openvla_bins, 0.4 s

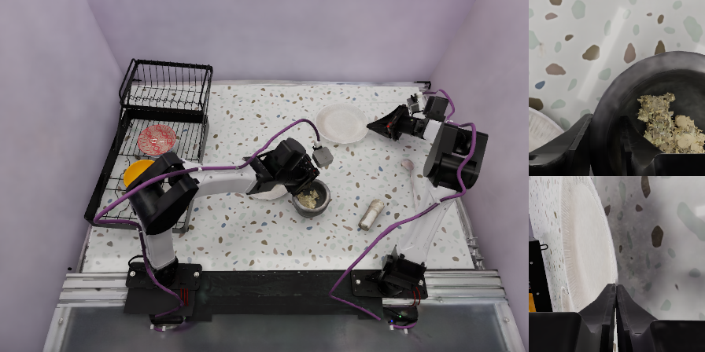R 357 -172 1115, -65 -34 68, 45 55 71, 3. L 122 20 974, 68 2 73, 44 78 -44, 19. Camera 942, 1 -49 -87

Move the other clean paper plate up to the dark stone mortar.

109 166 108 128 122 131 0 128 128 128 128 128 128 0
